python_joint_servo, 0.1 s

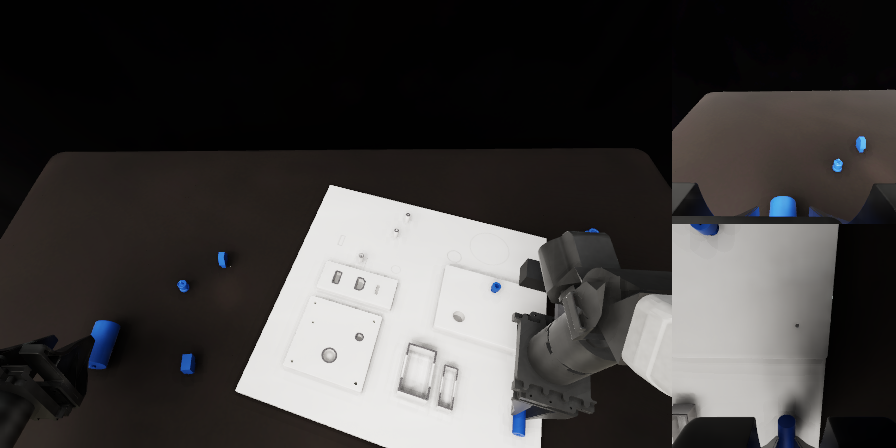R joints -4 102 66 -50 1 14, 282 -262 27, 7 -2 -100, -31 -95 0, 11. L joints 12 74 13 48 13 4, 344 292 84, 98 0 -21, -1 -100 -1, 43. Camera 175 -36 559, 59 0 -80, 0 -100 -1
right.servo_j([-0.067, 1.777, 1.146, -0.869, 0.021, 0.242])
right.gripper.move(0.011)
left.servo_j([0.218, 1.298, 0.233, 0.845, 0.222, 0.063])
left.gripper.move(0.043)

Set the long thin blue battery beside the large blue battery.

right.servo_j([-0.055, 1.715, 1.274, -1.014, 0.029, 0.260])
right.gripper.move(0.000)
left.servo_j([0.114, 1.115, 0.246, 0.643, 0.195, 0.042])
